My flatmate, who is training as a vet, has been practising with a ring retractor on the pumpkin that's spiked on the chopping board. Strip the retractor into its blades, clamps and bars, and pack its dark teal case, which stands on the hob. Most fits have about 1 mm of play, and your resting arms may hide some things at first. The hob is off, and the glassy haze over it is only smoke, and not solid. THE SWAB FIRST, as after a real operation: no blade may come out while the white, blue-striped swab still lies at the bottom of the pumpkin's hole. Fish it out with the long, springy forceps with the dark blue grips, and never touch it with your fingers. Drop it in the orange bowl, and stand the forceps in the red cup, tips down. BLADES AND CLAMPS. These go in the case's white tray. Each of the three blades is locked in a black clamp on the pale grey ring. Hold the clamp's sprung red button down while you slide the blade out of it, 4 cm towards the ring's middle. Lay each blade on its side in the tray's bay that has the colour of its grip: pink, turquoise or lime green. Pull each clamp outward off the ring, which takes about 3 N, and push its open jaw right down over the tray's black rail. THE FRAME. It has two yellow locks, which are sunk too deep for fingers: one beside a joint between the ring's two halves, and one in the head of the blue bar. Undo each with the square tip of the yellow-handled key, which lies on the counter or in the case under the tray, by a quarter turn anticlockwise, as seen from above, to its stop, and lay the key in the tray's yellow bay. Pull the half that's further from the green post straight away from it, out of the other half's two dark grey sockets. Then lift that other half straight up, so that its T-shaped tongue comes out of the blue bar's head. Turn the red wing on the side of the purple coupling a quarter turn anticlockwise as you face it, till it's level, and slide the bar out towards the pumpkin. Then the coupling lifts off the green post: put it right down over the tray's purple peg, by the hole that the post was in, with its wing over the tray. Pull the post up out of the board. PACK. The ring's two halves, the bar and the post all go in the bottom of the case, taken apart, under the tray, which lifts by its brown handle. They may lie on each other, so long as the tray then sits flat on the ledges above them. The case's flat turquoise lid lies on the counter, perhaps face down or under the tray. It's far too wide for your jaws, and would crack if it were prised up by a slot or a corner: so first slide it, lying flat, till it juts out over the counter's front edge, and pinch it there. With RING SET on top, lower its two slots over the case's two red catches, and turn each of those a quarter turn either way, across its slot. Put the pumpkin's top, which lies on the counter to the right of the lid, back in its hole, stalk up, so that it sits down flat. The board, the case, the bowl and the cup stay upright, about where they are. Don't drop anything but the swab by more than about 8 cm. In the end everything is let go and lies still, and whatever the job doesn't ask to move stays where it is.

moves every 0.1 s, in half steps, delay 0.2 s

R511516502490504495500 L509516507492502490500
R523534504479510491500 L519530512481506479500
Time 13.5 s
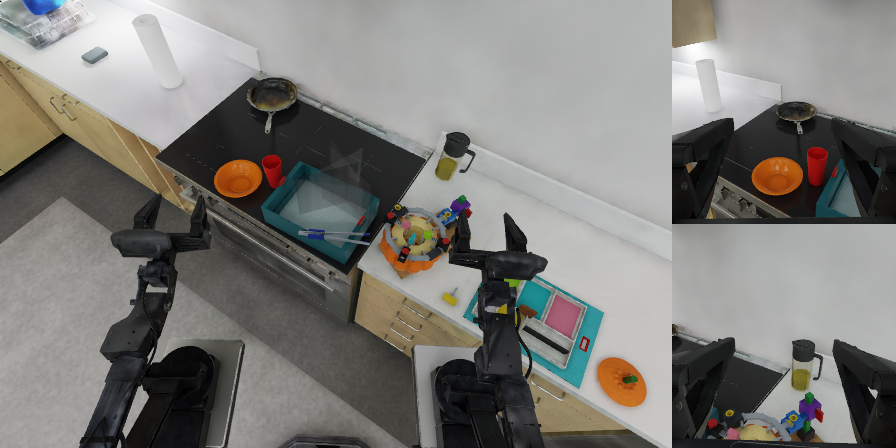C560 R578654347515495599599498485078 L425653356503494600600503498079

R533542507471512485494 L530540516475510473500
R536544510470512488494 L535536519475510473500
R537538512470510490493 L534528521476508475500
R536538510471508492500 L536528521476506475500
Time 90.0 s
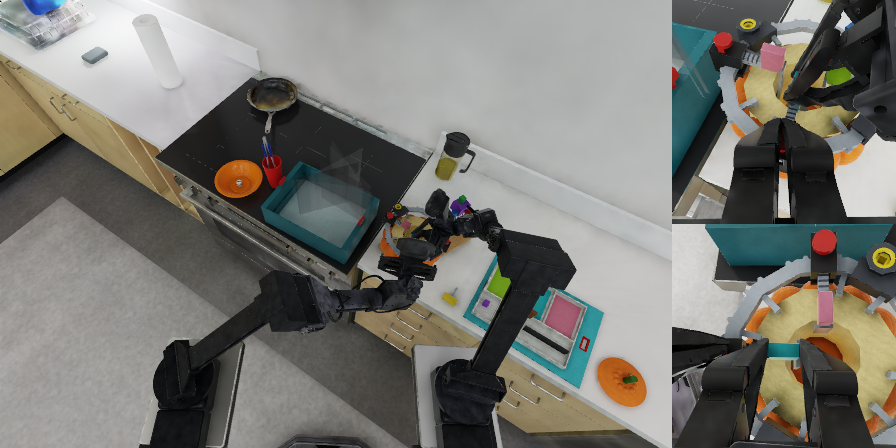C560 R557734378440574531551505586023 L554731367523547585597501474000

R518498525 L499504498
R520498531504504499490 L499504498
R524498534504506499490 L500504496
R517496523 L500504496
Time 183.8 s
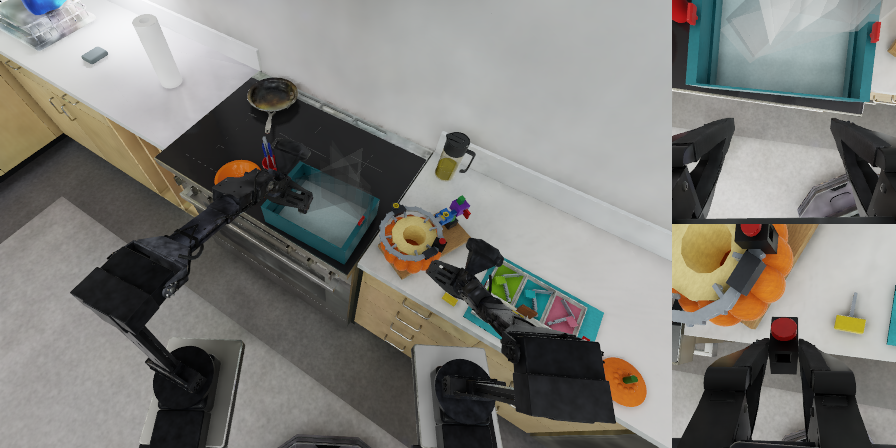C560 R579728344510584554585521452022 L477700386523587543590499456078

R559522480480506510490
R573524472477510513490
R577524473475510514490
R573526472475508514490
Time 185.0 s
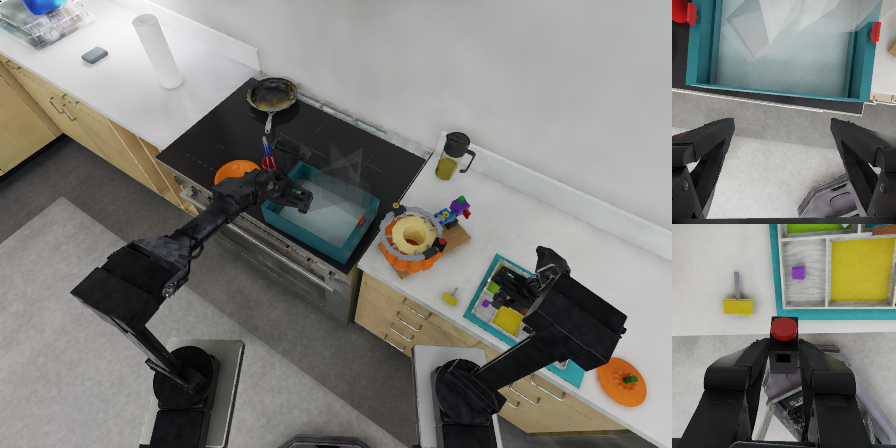C560 R615738331497598520576515436022 L477700386523587543590499456078

R573530472476494511490
R573528472478494510490
R573530472478494510490
R575530472476494511490
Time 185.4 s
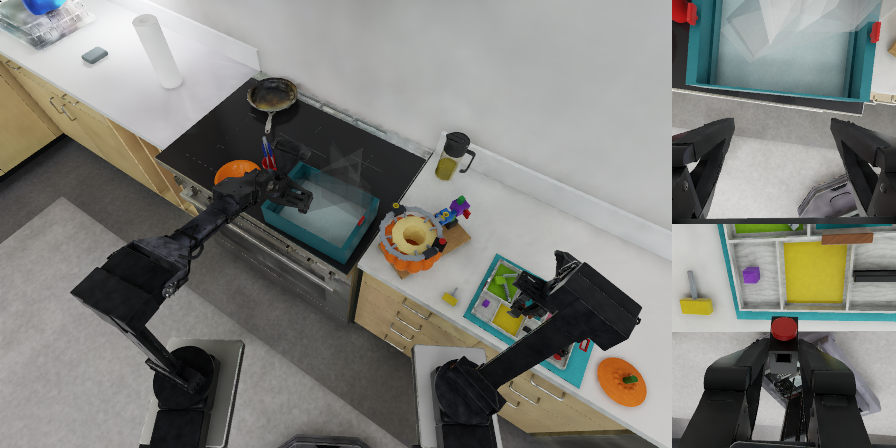C560 R630743326489599504577511437022 L477700386523587543590499456078

R573530472476492509490
R573528472475492507490
R570528476477494507490
R562526478481494505490
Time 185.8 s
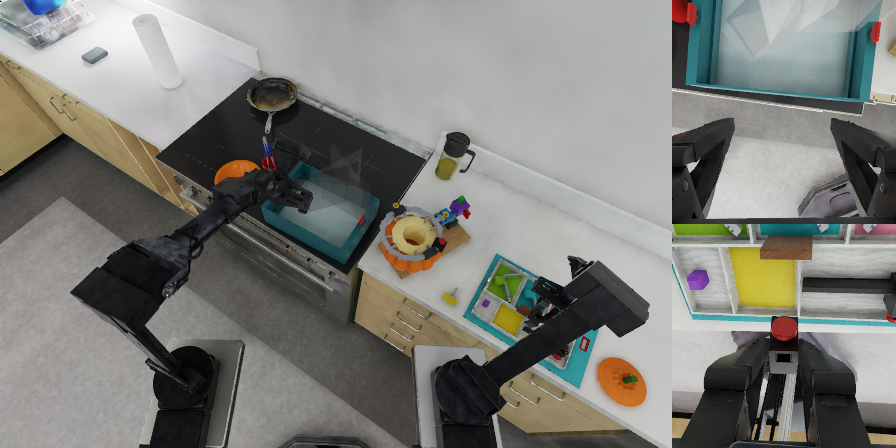C560 R643749321484598490579506439022 L477700386523587543590499456078

R547520482484496504490
R534522487488498502490
R525526493493498503490
R519526495
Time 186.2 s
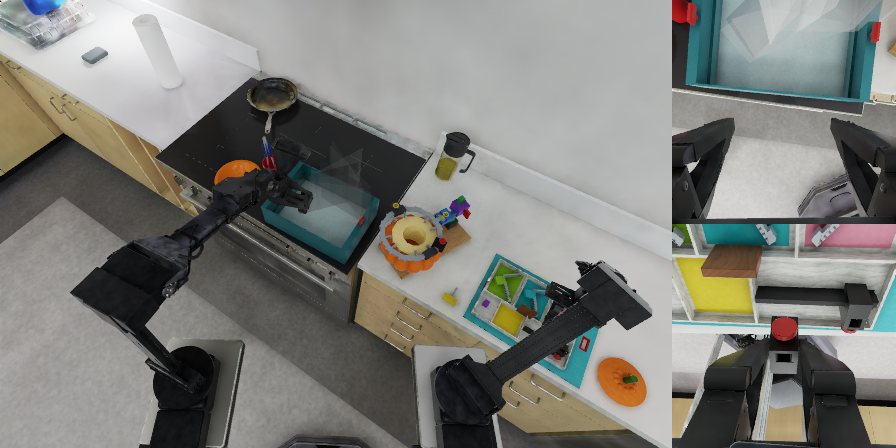C560 R652753317482596478581501442022 L477700386523587543590499456078

R515522494496500501490
R511518496
R510516498496498501490
R510516498
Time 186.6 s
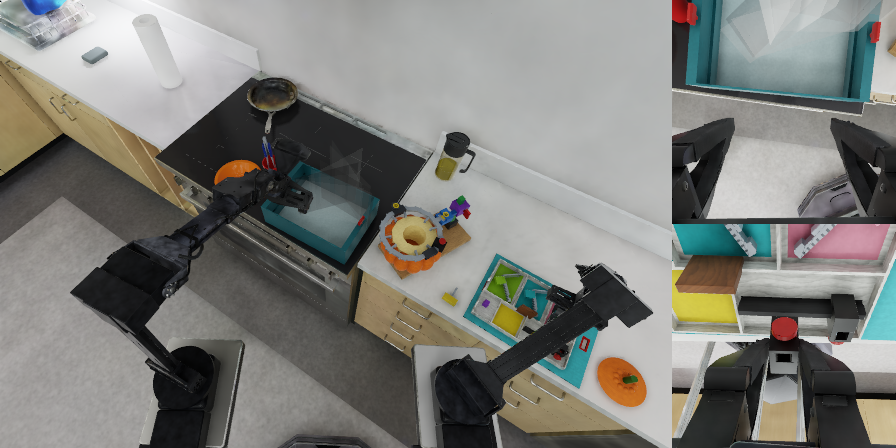C560 R655758316482595475582500442022 L477700386523587543590499456078

R510514498
R510514498498500501490
R508510499
R506504498
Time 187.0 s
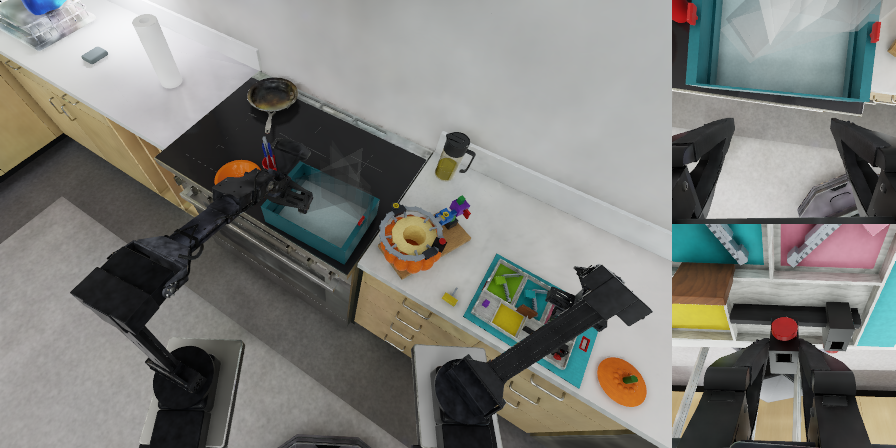C560 R657760316482595473582499443022 L477700386523587543590499456078

R503500501
hold
hold
hold
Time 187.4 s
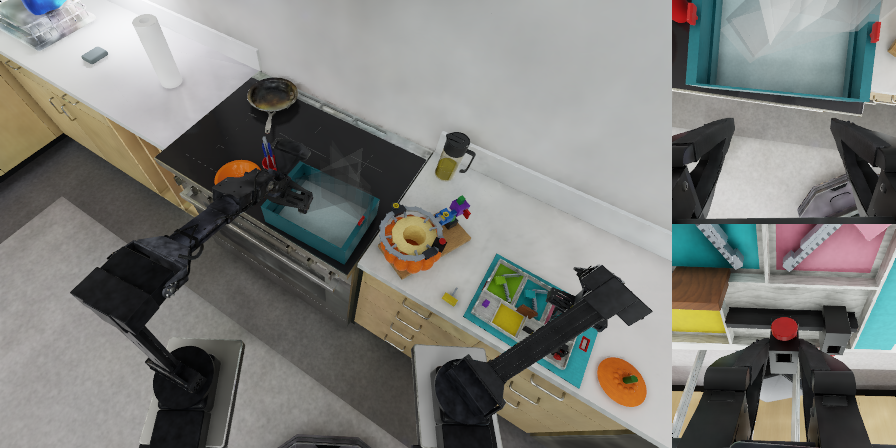C560 R657761316482594472582499443022 L477700386523587543590499456078

hold
hold
hold
R501506497497502499490
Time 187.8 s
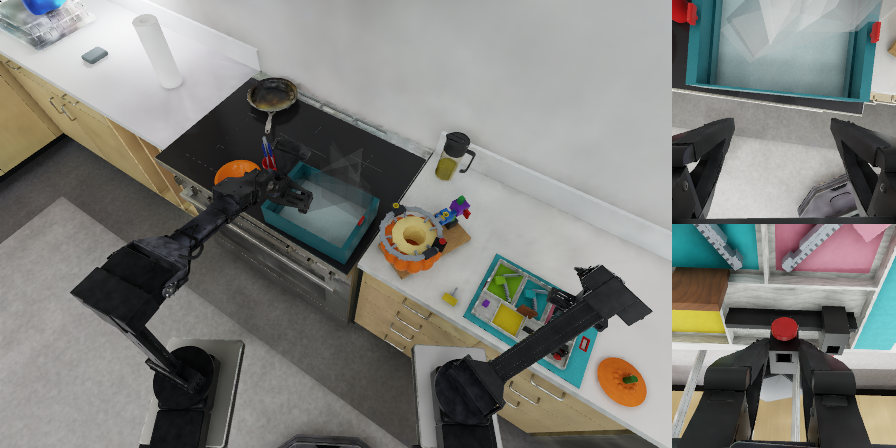C560 R658761316482594472582499443022 L477700386523587543590499456078

R504514494
R504516494
R503516497
R504520499
R504520499
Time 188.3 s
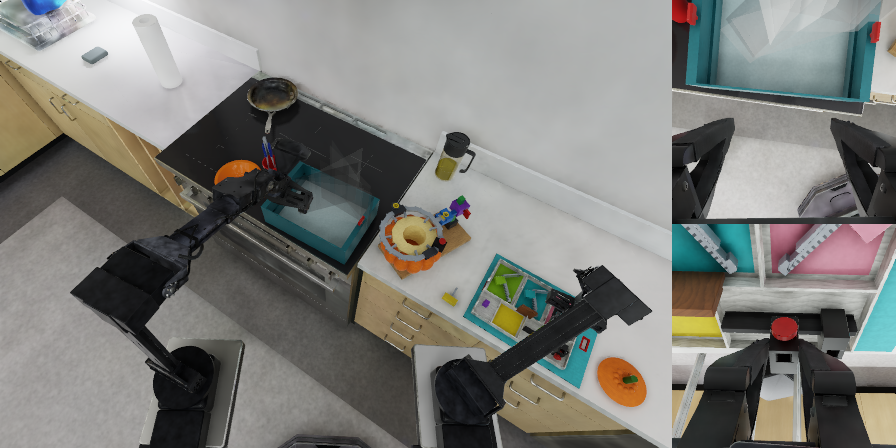C560 R658763315481594471582499443022 L477700386523587543590499456078

R502518499
R503518503
R501516504
R501518502
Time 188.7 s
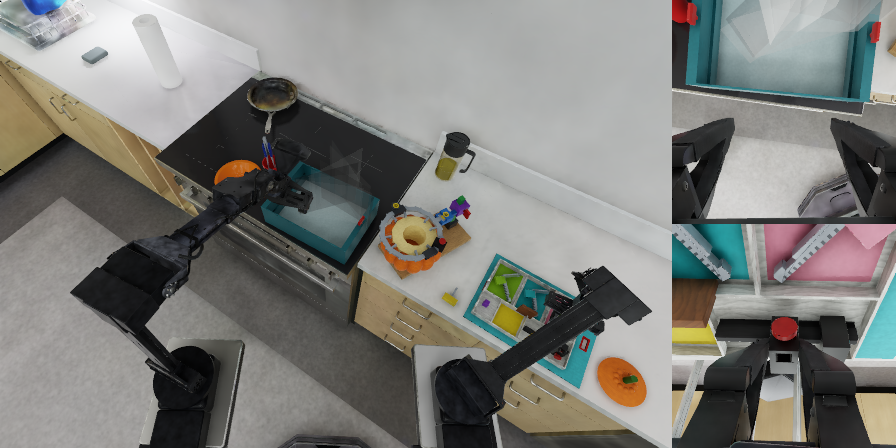C560 R658766314481594471582499442022 L477700386523587543590499456078

R501518502
R501514502
R501508502
R501504502
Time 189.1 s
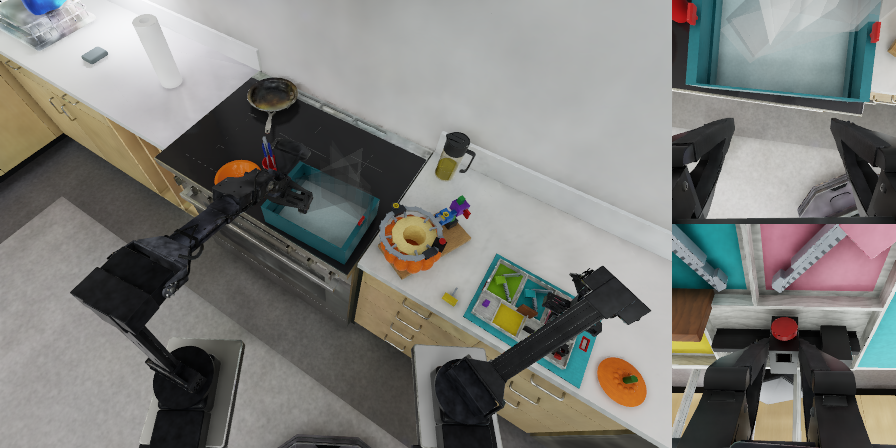C560 R658769314481594471582498442022 L477700386523587543590499456078

R498506501
R501506502
R498506501
R498506501
R498506501
R499506503
R499506503
R499506503
R499506503
R498506501
R498506501
R498506501
R498506501
R499506503
R498506501
R498506501
R498506501499500498514 L529510498496502501487
R498506501499500498509 L558520495494506502487
R498504501500500500506 L580528491493510503492
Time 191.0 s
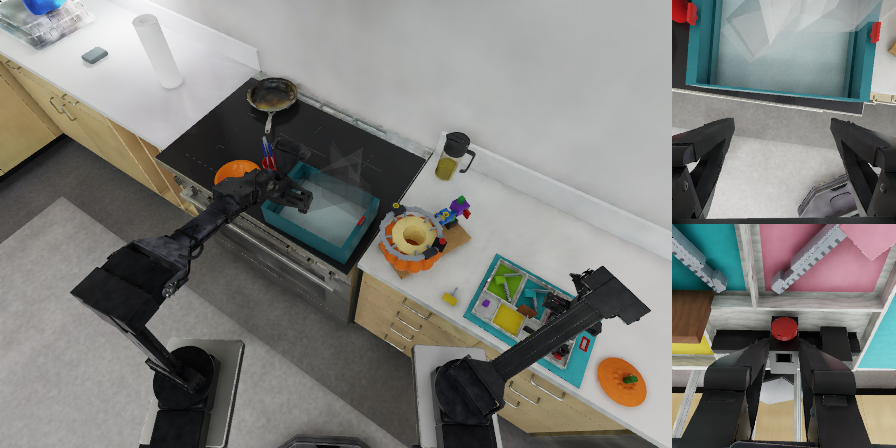C560 R658769314482594471581498442022 L477700386523587543590499456075

L561520492494510502500
R498470505 L560520494496508501485
R497442510500502500500 L566522499496506501485
R499418515501504497500 L583528492497508503492
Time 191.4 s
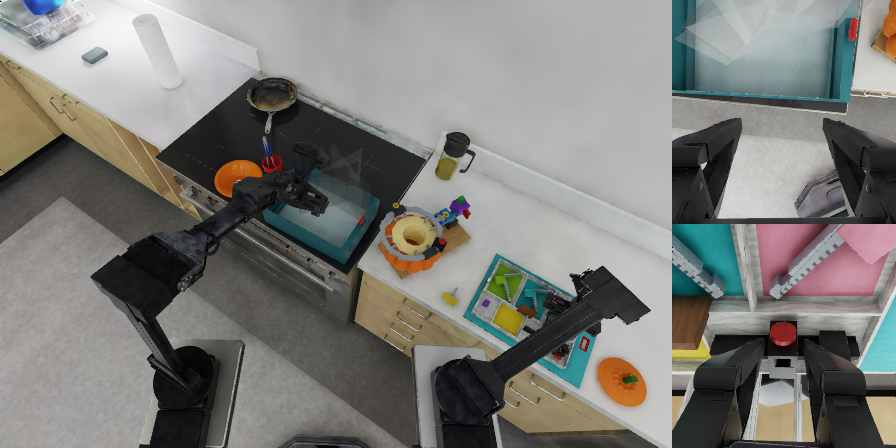C560 R658770314482594471581498442030 L487703385523589539588498452062

R499438515 L563518491499508503500
R481456522504512499500 L561520492499508503486
R462464529506520498500 L565522497498506501486
R453460539507526497500 L580526495496506501492
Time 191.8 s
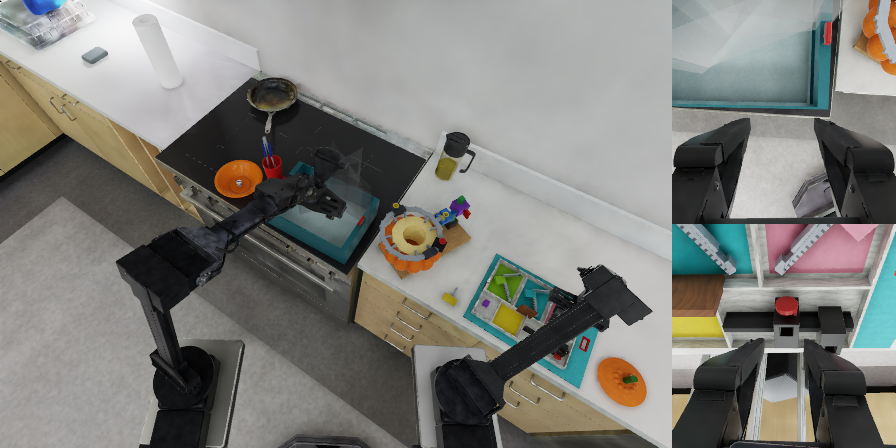C560 R659761316482594472580498440030 L497707384524590536586498449051

R468468529506516498500 L561518492498506501500
R466474528506518498500 L561518492499506503485
R459478528506524498500 L566520494501504502485
R454474537506528498500 L579524494501506502492
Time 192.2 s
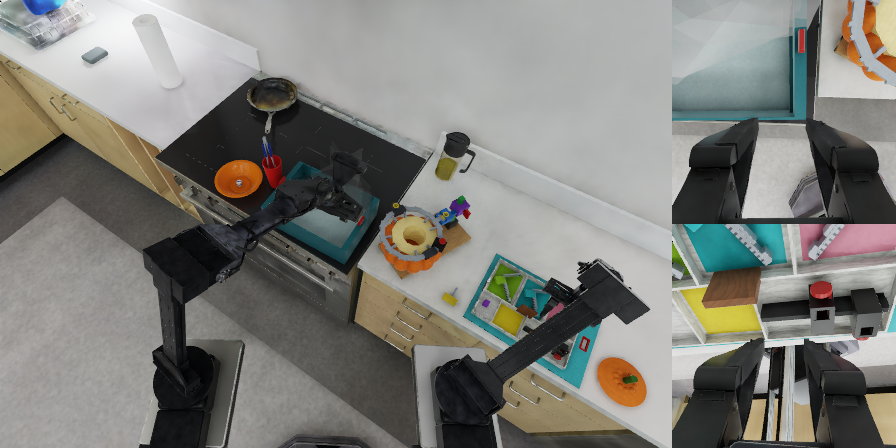C560 R652757321479595477571499429030 L508711383524591534585498447035

R468482527504516499500 L562516489500506500500
R466480528504518499500 L562516489502506499486
R458480531506524498500 L568518493502504499486
R450476536506528500500 L581524493502504499493
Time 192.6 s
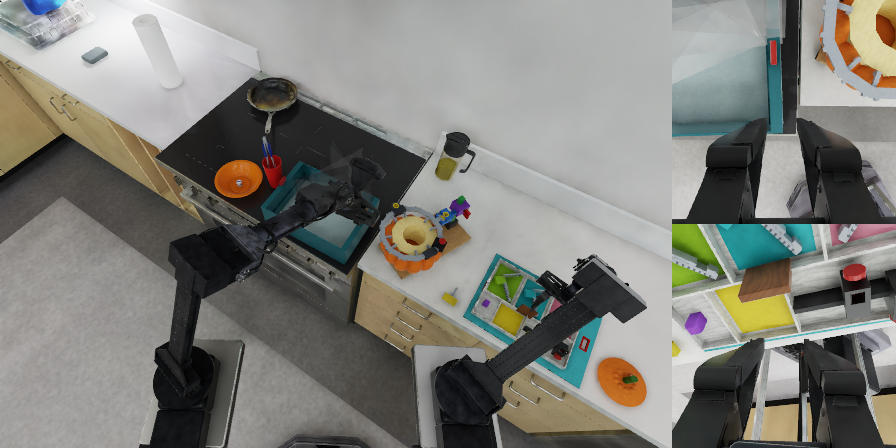C560 R647754325477596482561500421030 L518715382524591533583498445024

R465482526504516500500 L563514491
R463482527504518500500 L560516490504504499491
R458480529504524500500 L567520496504502499491
R450478536504528500500 L577528494504502499500
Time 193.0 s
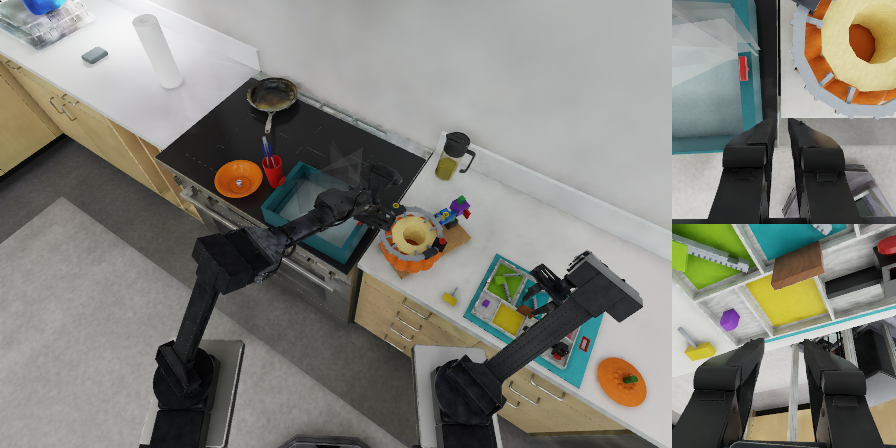C560 R640752329475596488548502412030 L529719381525591533582498443005

R445476540504528500504 L564544495
R443476541505530502500 L547560499
R446478538505528502500 L531564508
R440478540503530503500 L518538508
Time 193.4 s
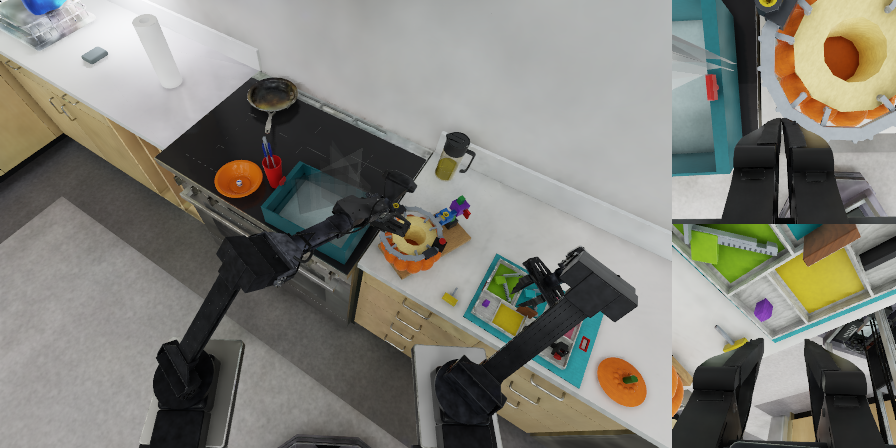C560 R632749335473596495532504405032 L539727381525591534582499443000

R433476545504534505500 L512510504
R445480536503526503500 L509496501
R444480538504526505500 L509492501
R438478541502532506500 L509492501
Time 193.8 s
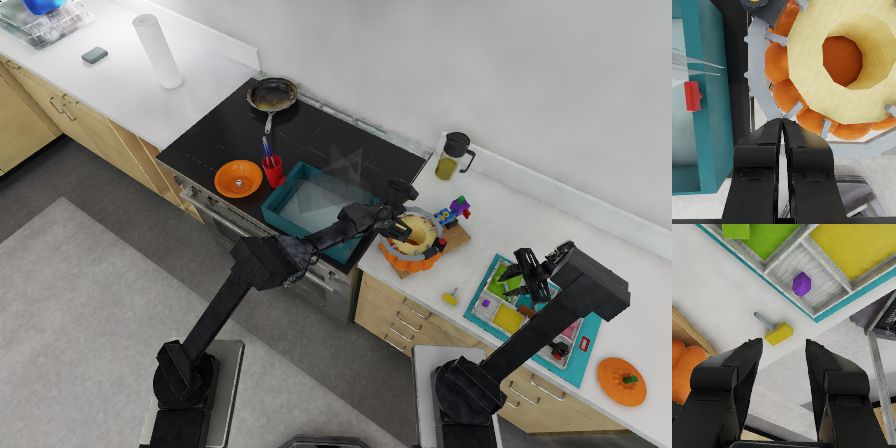C560 R622746341470595502512506401033 L541734382525591534582499443000

R445480536502526506500 L509492501
R441480537502526506500 L504494500
R436478539503532507500
R443480535503526507500
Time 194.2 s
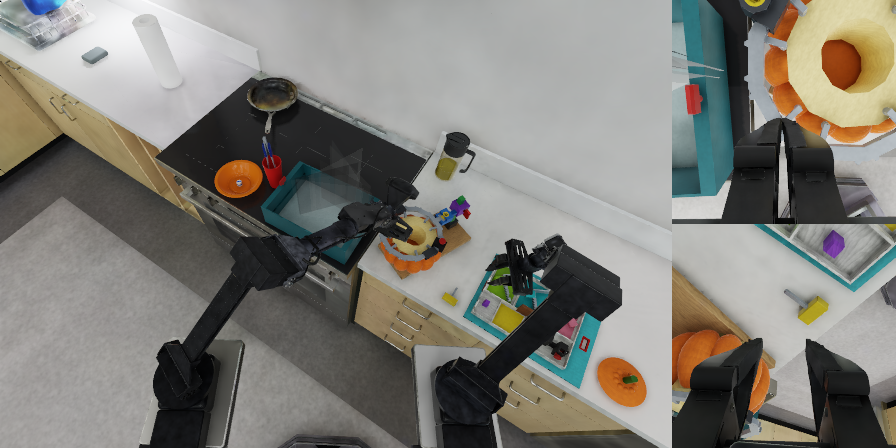C560 R614743347469595508496507400033 L542734382525590535582499443000

R439480536503526507500
R436480539502530510500
R443482535502526510500
R439482536502526510505
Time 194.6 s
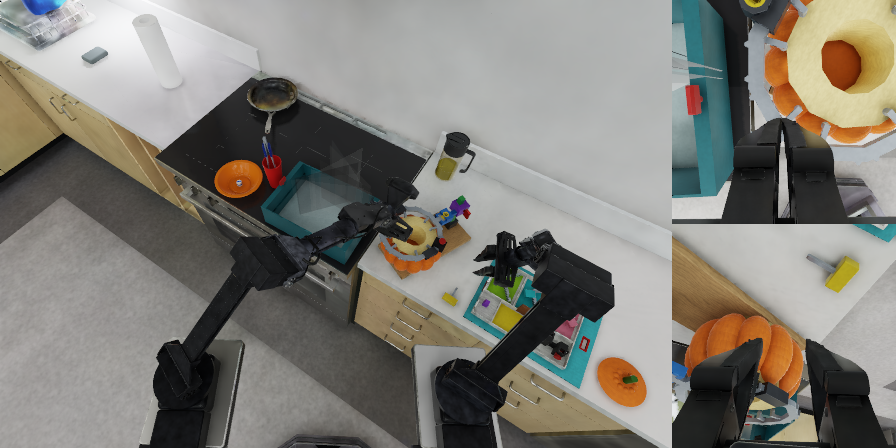C560 R604740354467593516475508404033 L542734383525590535582499443000

R441482535500526511505
R442482533500524511500
R458488520501514508500
R467492515500512506500
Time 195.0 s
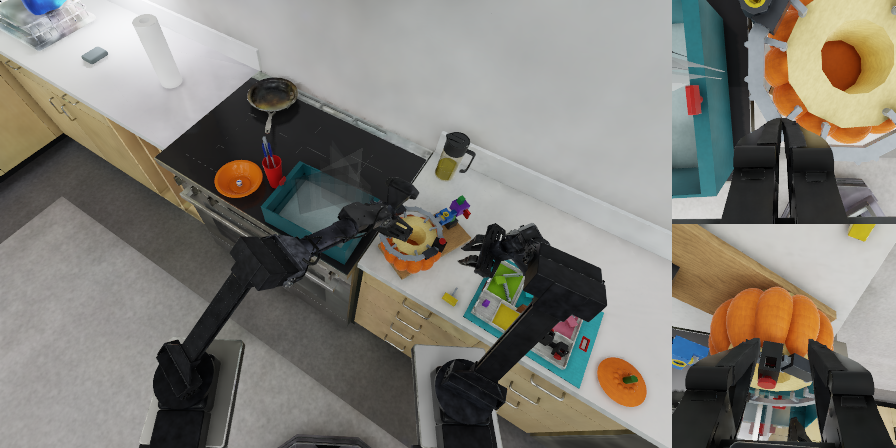C560 R594737361465591523458506409037 L542734383525590535582499443000

R471492513500512506500
R468492512500512506500
R470492511500510506500
R476494509500508506500
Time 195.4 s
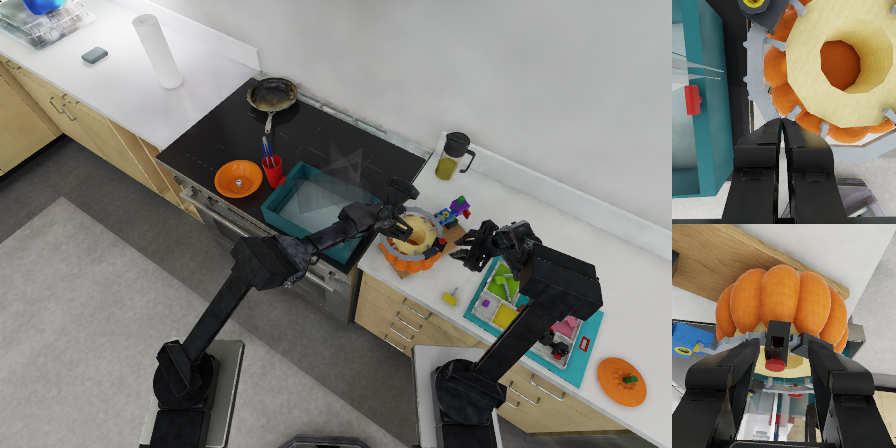C560 R589736364463589526450505414037 L542734382526590535582499443000

R479494508500506504500
R479496506500506504500
R479496506500506504500
R479496506498506505500
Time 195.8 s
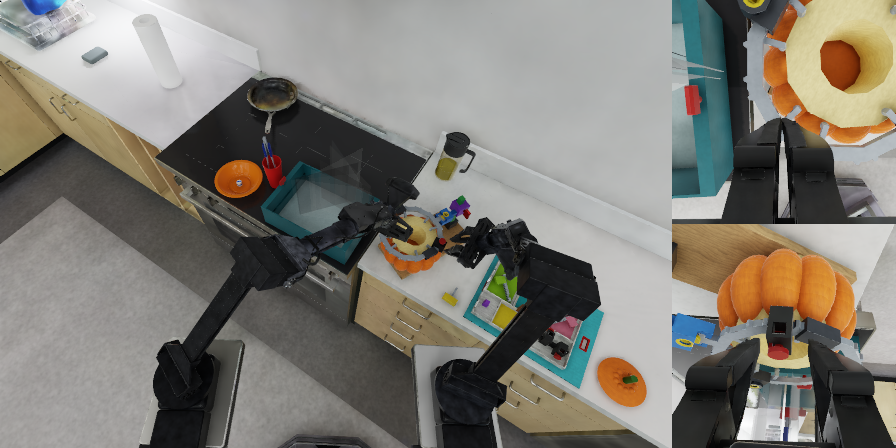C560 R586735366462588529446504416037 L542734382526590535582499443000

R484496502
R489496500
R491496499
R494498500
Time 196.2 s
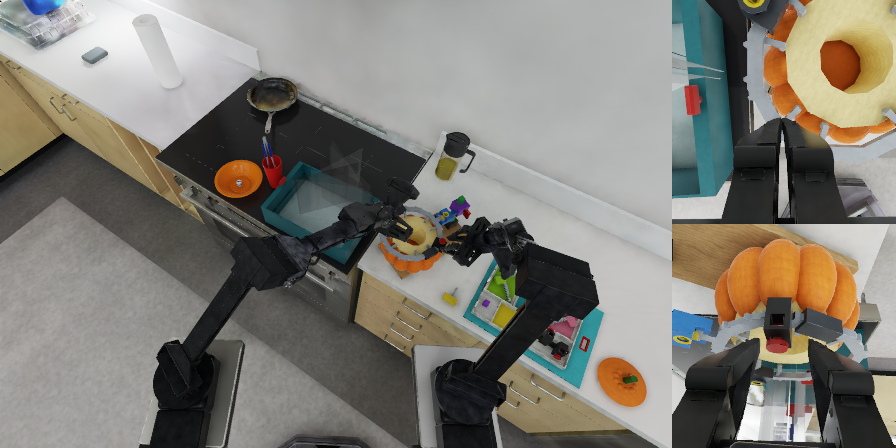C560 R584734367462588529443502418037 L542734382526590535582499443000

R494498500
R495500498
R495500498
hold
hold
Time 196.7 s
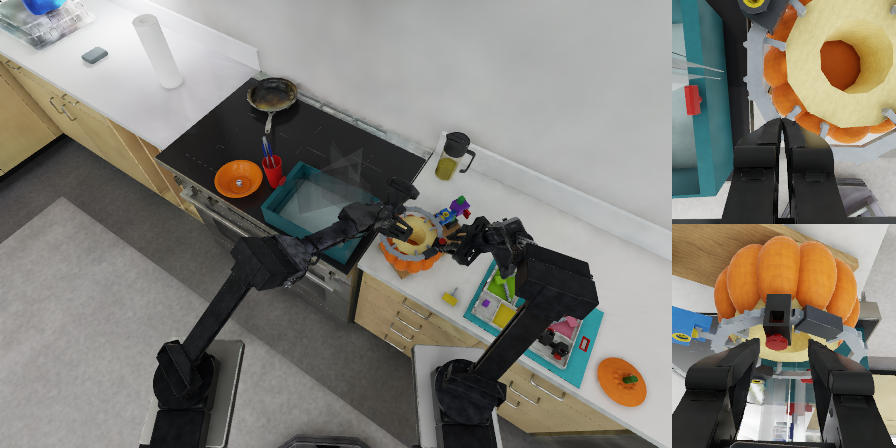C560 R583734367461587529442502418037 L542734382526590535582499443000

hold
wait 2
R504506505500498500500 L499516498
R507512506499496503500 L499532496
R507516508498494505500 L497544493498498501500
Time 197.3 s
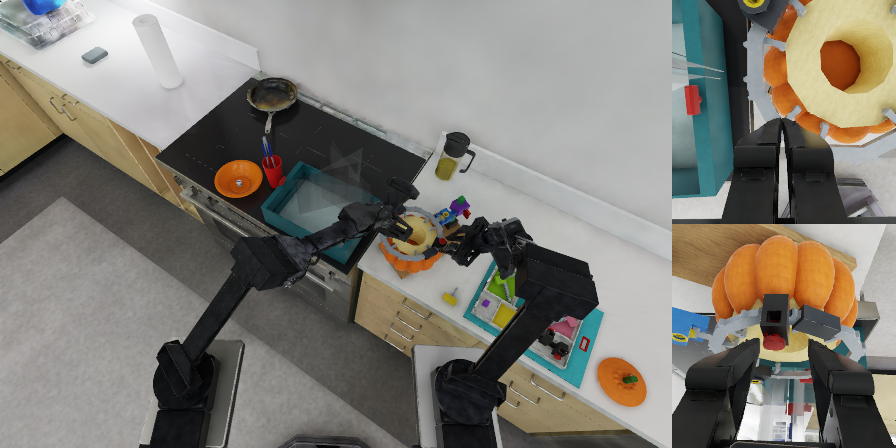C560 R583734367461587529443502418037 L542734382526590535582499443000

R511512511 L495544491
R509514512 L494538489
R507516512 L495530491
R507518512500498500500 L495526491
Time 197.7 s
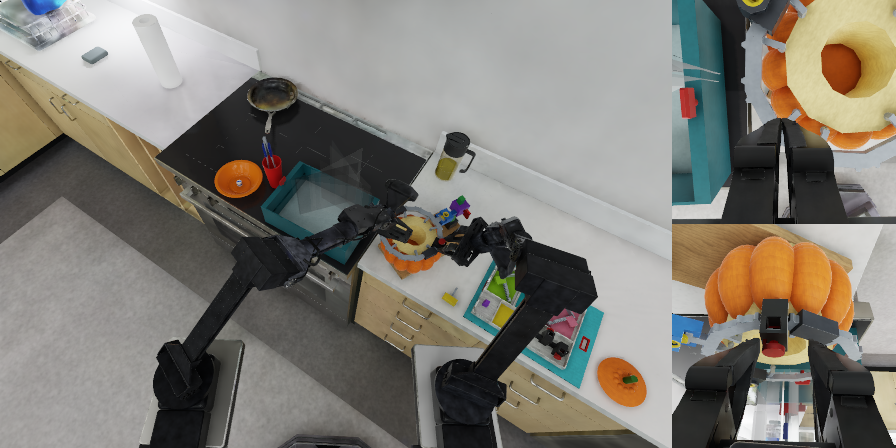C560 R582736367458587527445499416037 L543736383527589536582498443000

R505518513 L495524491
R503516514 L496524491
R501516513501498502500 L496524491
R501514515 L497518493
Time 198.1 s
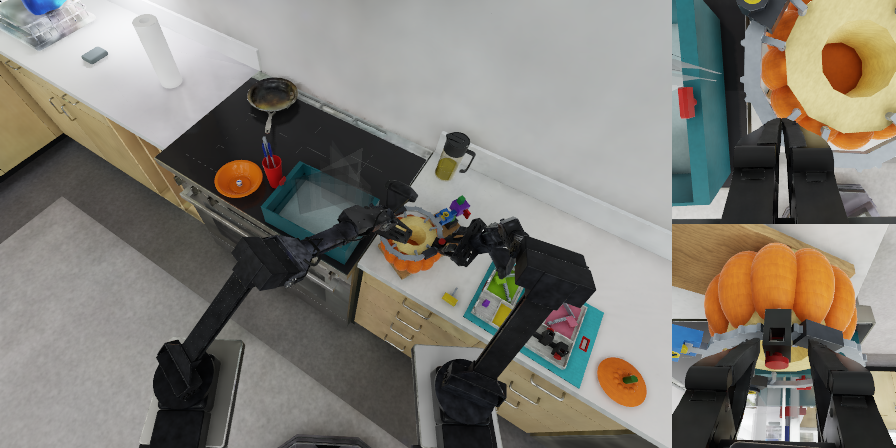C560 R582739368458587526445498416037 L542736383527589536582498443000

R501508513 L498510494
R502506510 L497508497
R502506506 L497506499
R501508504 L499504498
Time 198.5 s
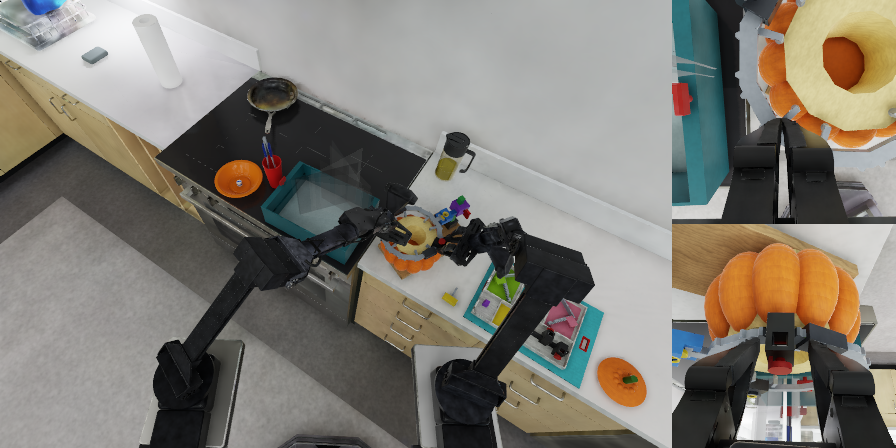C560 R582740369457586526445498416038 L542739382526590535582499443000

R501506502 L499504498
R501504502
hold
hold
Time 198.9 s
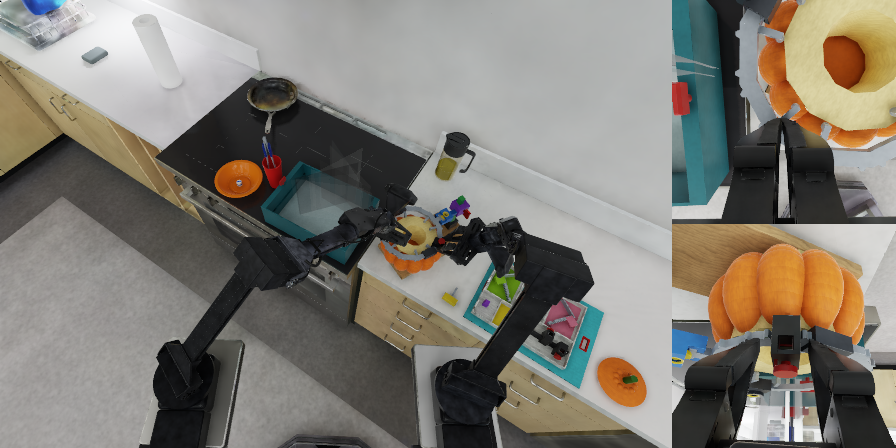C560 R583741370457586526445498416038 L542739382526590535582499443000

hold
hold
R497502499500498500462
R497502499500498500462
R501500502499500498476
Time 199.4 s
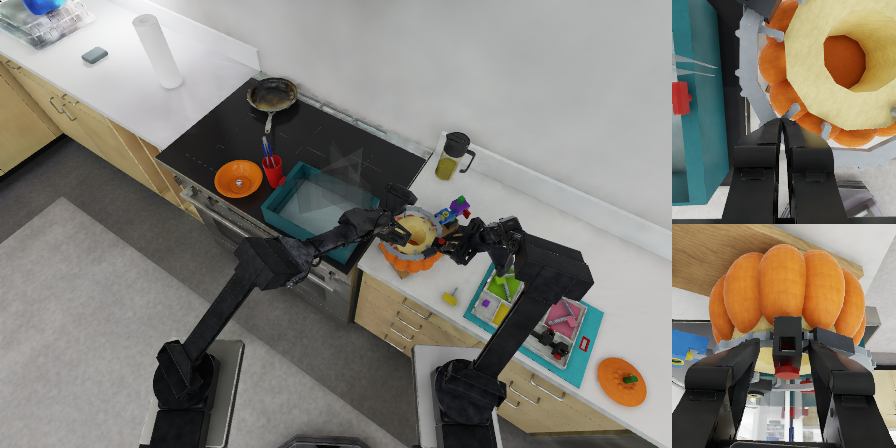C560 R583741370457586526446498416031 L542739382526590535582499443000

R501500502500500500479
R501500502500502500479
R501500502500502500479
R509502495499500496490
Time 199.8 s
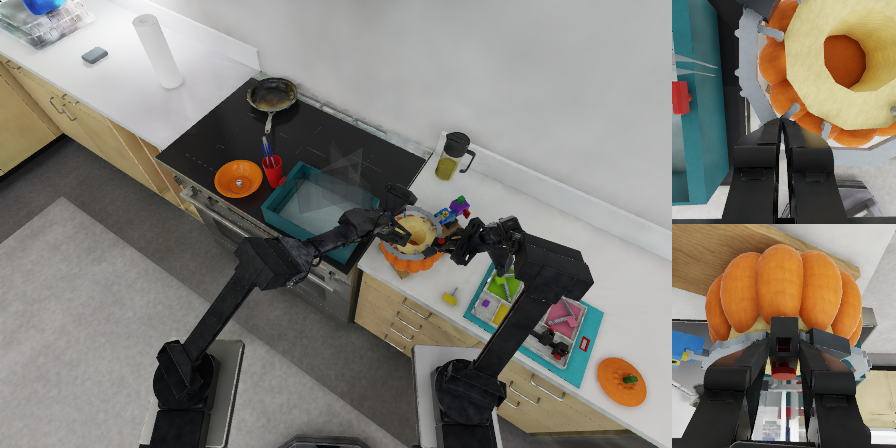C560 R582741370457586525447498415022 L542739382525590535582499443000

R517504489495500491490
R531504480495502491490
R545504472497500493490
R555504464
R567504457
R570504454497506499490
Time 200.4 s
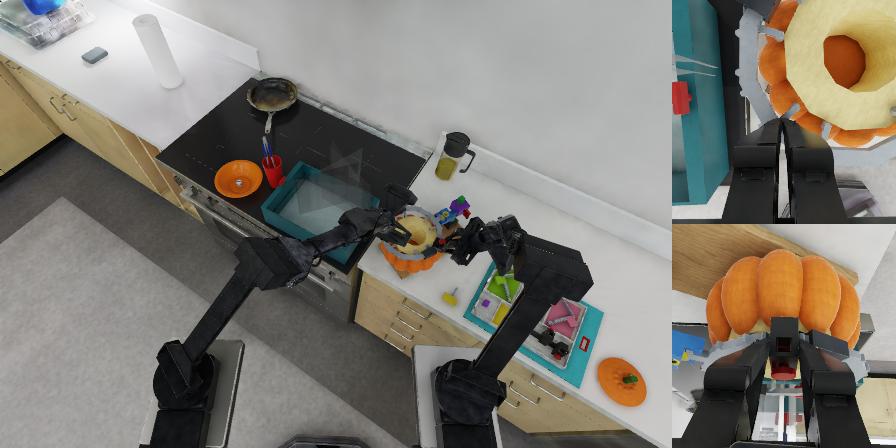C560 R584741369459588524448499414022 L542739382525590535582499443000

R565502456497506499490
R544502464499498492490 L492470501
R529502470502490482490 L485442501
R523498476504486477490 L484422502
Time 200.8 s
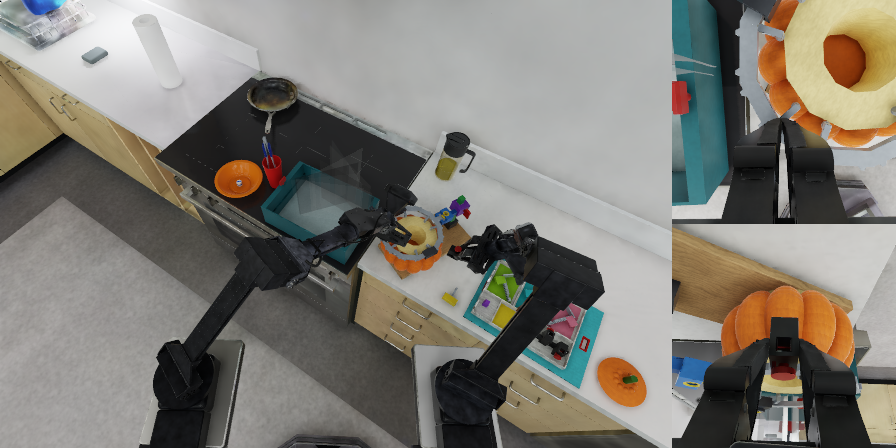C560 R594742363461589523447499415022 L542739382525590535582499443000

R522494479506486476490 L463416510501498497515
R518496480506484476490 L441420514501498497515
R518496480504484477490 L422426521502498499512
R514496486504490483490 L438442523
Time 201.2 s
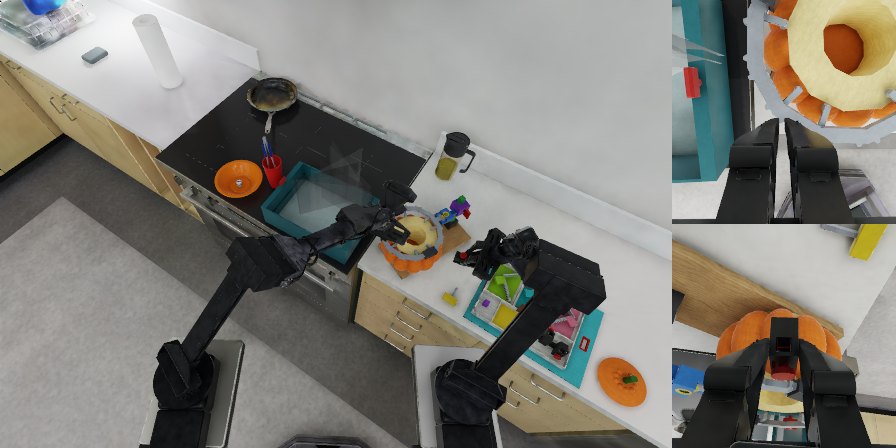C560 R598743359471593522455507411022 L538733379524592532582499443009

R514496486504488483490 L439446521503496497513
R517496483504486481490 L434444517503496497513
R520496480504484477490 L425436518503496497507
R515494484503488484490 L441446520503496497500
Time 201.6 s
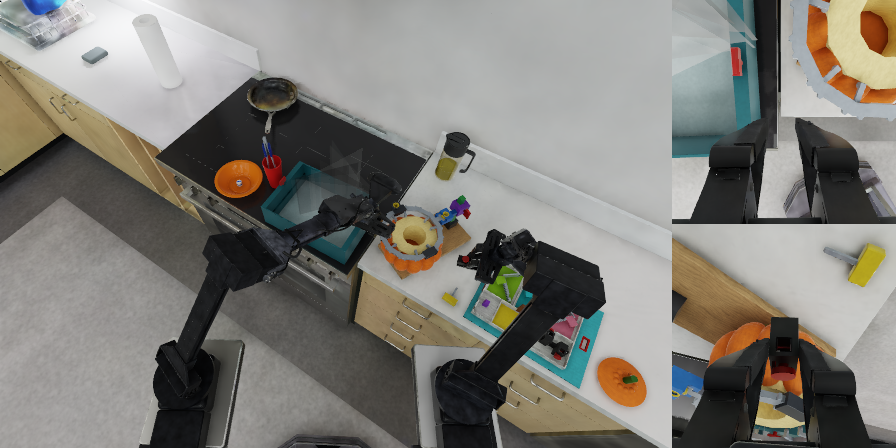C560 R600743358479595522462512408022 L529728381522592531583500444021

R515496484503488484490 L441448518505496496513
R519496482504486481490 L432448513505496496513
R520498480504482477490 L422440515504494494507
R515496484504488483490 L439450519504494494500
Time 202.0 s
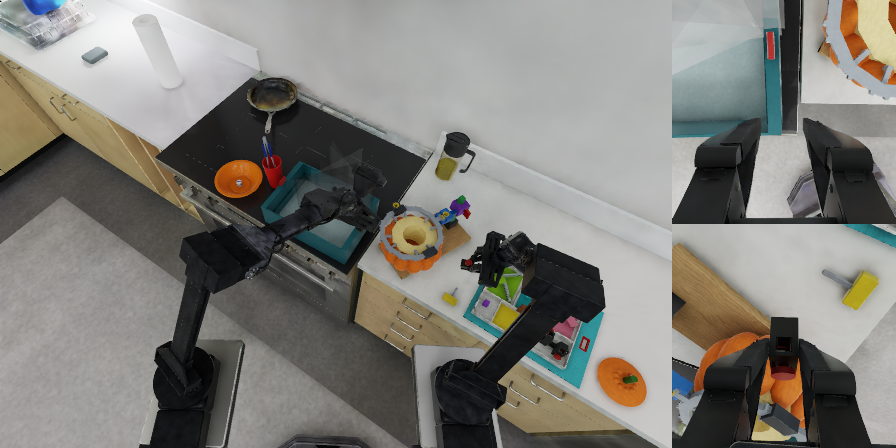C560 R603744355488597522473518405022 L517722382521593531583499445036

R513496484503486484490 L438454517507494495514
R517496483504484481490 L432452513507494495514
R520498480503482480490 L423444512507494495507
R515498484503488484490 L437454515507494495500
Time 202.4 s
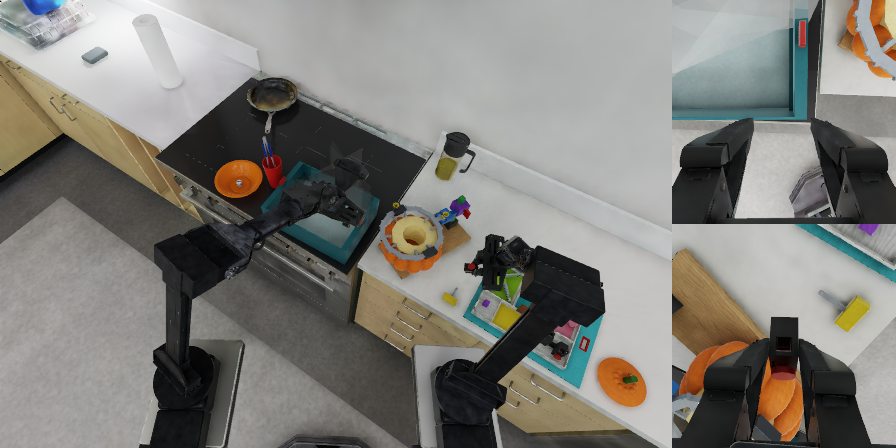C560 R605744354495597522482521404022 L508717383522592532585499447046

R517498483503488484490 L437458515507494495513
R518498480504484481490 L431456511507494495513
R521498477503480480490 L420448513509490495507
R517498483501486485490 L435460514507492495500
